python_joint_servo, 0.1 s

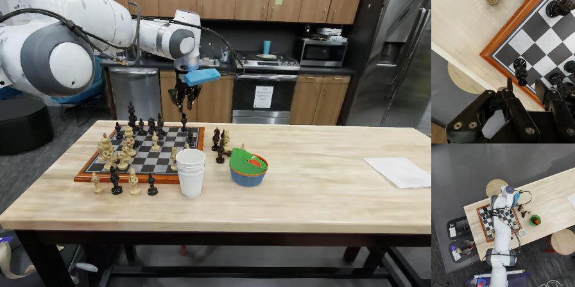R joints -13 47 -2 -54 9 107 -71, 777 -166 120, 11 9 -99, -81 59 -4, 40. Camera -68 -456 467, 85 16 -49, 21 -98 3
arm.servo_j([-0.230, 0.820, -0.030, -0.943, 0.156, 1.872, -1.238])
arm.gripper.move(0.040)

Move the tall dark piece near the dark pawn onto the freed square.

arm.servo_j([-0.245, 0.860, -0.013, -0.866, 0.189, 1.818, -1.215])
